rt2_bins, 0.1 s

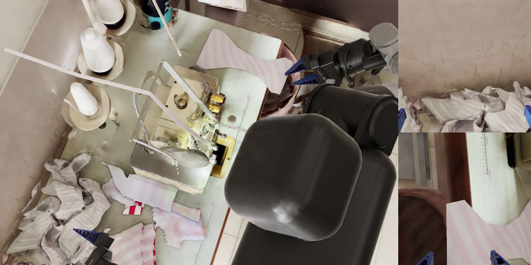R 94 -484 37, 67 43 -61, 67 -1 74, 50. L 439 220 234, 96 -15 -24, -15 -99 1, 103. Camera 140 131 1275, 11 -27 -96, -92 -39 0

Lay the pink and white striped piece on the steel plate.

0 128 128 128 128 128 128 132 128 128 128 128 128 128 0
